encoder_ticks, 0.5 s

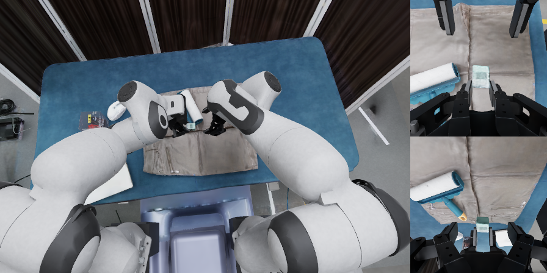R joints 22 -12 -10 -150 47 136 20, 408 -74 200, 0 55 -83, -100 -2 -1, 72. L joints -28 -5 2 -148 -44 147 53, 406 6 169, 2 -43 -90, -100 -5 0, 25. Camera 39 -47 1116, 32 -2 -95, -5 -100 1
2297,1916,1929,340,2580,3590,2279,72,1730,1986,2070,361,1549,3726,2653,25

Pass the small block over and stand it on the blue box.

2301,1924,1928,352,2595,3568,2265,72,1730,1986,2070,361,1549,3725,2654,0
